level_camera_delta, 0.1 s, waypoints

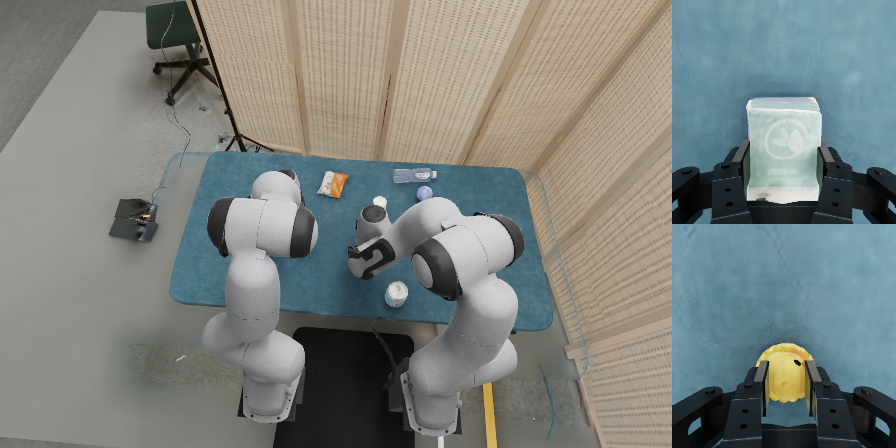R 119 1225 549, 0 100 0, 100 0 -8, 23. L -147 1221 677, 0 100 0, 99 0 12, 42. Camera 1265, 1 87 50, 100 -1 0

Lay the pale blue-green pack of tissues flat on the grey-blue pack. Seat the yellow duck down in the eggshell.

R502478504500500500538 L500480500500500500530
